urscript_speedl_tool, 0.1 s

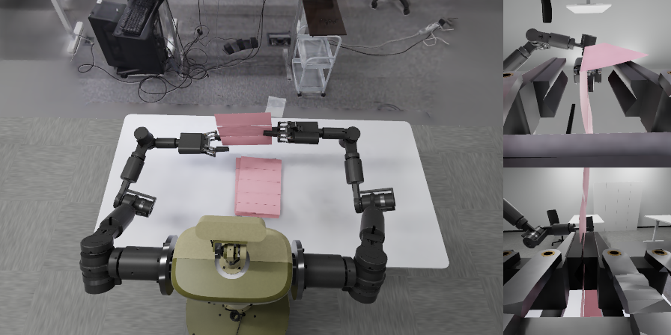R 80 980 672, -100 1 3, 3 2 100, 1. L -85 1081 677, 100 -7 -4, 4 -2 100, 39. Camera 1379, 2 89 46, 100 -2 0

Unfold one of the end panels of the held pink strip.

speedl(in_tool([0.000, 0.000, 0.000, 0.00, 0.00, 0.00]), a=5) # right
rq_move(255) # right
speedl(in_tool([0.022, 0.002, -0.001, 0.00, 0.00, 0.00]), a=5) # left
rq_move(124) # left
